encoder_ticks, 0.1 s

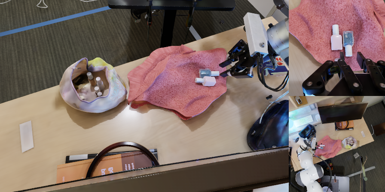R joints 15 43 10 -98 -38 118 -40, 576 148 62, -6 -50 -86, -100 7 3, 35. Camera 965 -126 607, -45 0 -89, -2 100 1
2218,2543,2160,938,1620,3393,1589,35

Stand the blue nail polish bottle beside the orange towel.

2218,2571,2155,955,1616,3406,1589,36
